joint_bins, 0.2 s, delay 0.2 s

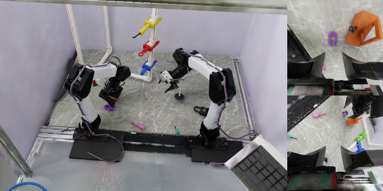R joints 31 88 75 -64 -46 -109, 226 -55 183, -24 70 -67, 64 63 43, 56. L joints -30 84 54 -67 -20 -109, 200 216 71, 8 34 -94, 98 -22 1, 62. Camera -740 -45 1165, 67 7 -74, 9 -100 -1

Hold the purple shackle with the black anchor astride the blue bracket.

128 128 128 128 128 128 163 128 128 126 131 128 128 182
